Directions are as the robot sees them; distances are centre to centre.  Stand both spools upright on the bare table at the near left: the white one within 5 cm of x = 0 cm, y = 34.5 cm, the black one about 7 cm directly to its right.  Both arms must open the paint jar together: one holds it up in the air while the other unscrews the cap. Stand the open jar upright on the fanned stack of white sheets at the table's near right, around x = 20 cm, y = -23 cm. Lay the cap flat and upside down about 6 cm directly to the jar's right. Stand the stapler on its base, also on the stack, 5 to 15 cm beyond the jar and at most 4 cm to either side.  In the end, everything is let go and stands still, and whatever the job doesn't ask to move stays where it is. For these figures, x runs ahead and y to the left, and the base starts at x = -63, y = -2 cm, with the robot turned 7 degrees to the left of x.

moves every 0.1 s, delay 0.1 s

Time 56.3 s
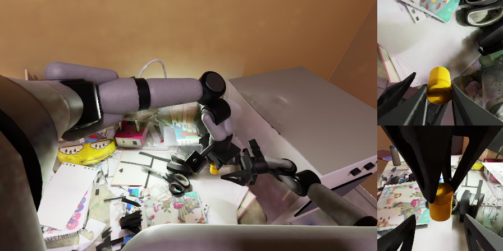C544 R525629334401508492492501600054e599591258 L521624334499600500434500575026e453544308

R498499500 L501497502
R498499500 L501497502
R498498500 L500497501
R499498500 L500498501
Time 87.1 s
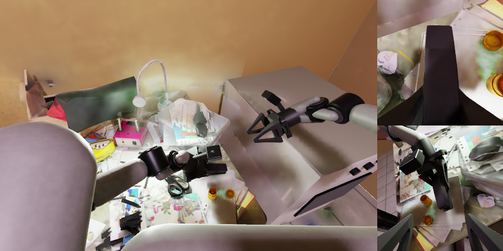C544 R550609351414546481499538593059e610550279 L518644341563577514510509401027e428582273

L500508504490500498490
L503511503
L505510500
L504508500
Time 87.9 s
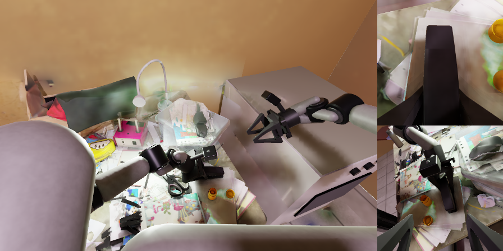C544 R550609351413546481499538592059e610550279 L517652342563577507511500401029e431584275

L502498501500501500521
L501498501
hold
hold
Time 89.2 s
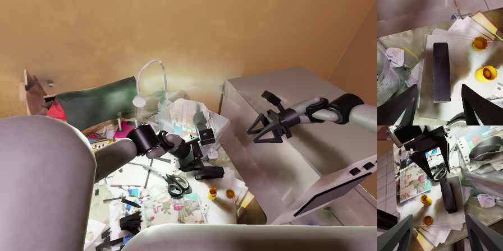C544 R550609351413546481499538592059e610550279 L513630343564577508510502401049e423575276

L496482497
L497481498
L497483500
L498487498
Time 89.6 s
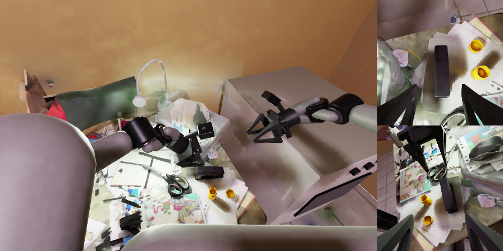C544 R550609351413546481499538592059e610550279 L512625342564577507510501401049e421571276

L498489497e495486502
L498490498e495485503
L497491500
L498491499
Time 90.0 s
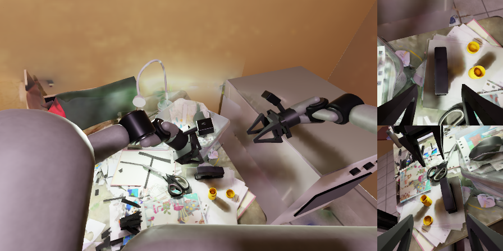C544 R550609351413546481499538592059e610550279 L511622342563577507510500401049e420568277

L499491498
L500493499
L499496500
L499497500
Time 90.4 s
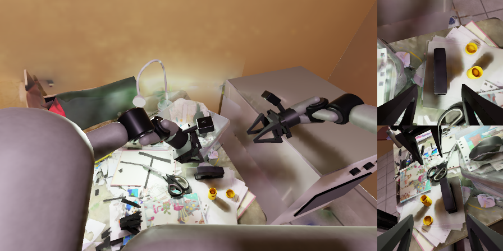C544 R550609351413546481499538592059e610550279 L511620342564577506510500400049e419567277

L499497500
L499497500e498493501
L499497500e498493501
L499498500
hold
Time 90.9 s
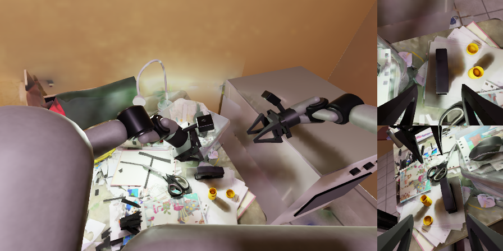C544 R550609351413546481499538592059e610550279 L511619342564577507510501401049e419566278

hold
hold
hold
hold
hold
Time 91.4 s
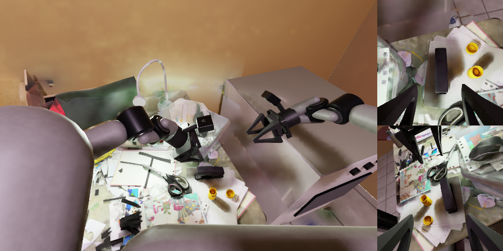C544 R550609351413546481499538592059e610550279 L511619342563577507510500401049e419566277

hold
hold
hold
hold
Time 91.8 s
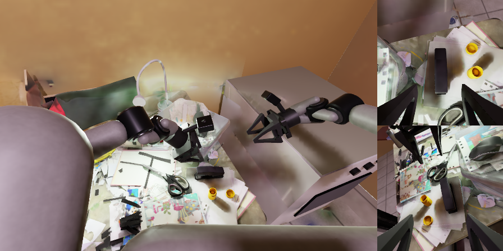C544 R550609351413546481499538592059e610550279 L511619342564577507510500401049e419566277

hold
hold
hold
hold
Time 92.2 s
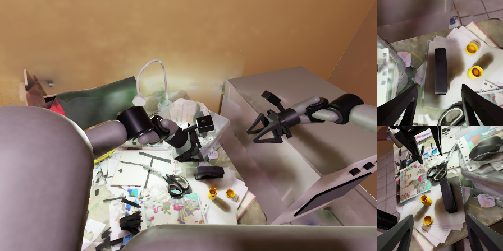C544 R550609351413546481499538592059e610550279 L511619342564577507510500401049e419566277

hold
hold
hold
hold
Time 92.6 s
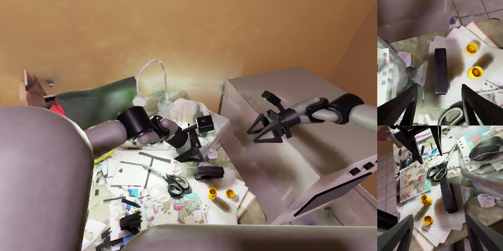C544 R550609351413546481499538592059e610550279 L511619342564577507510500401049e419566277

done
